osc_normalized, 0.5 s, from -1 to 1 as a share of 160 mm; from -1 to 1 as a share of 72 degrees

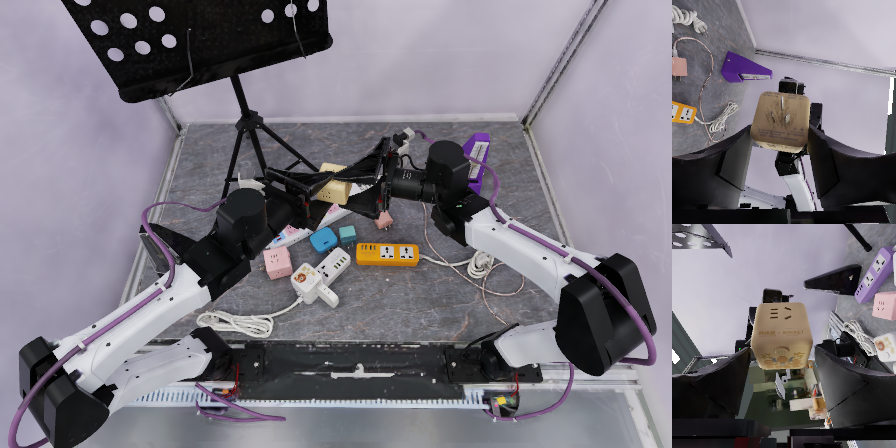R 276 20 307, 27 96 -7, -7 -5 -100, 79. L 278 54 305, 83 -53 -19, 21 -3 98, 60. Camera -108 15 850, 49 3 -87, 1 -100 -3

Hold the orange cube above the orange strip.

[-0.004, 0.001, -0.002, 0.000, -0.001, -0.001, 0.02, 0.000, 0.000, 0.000, 0.002, -0.003, -0.004, -0.03]
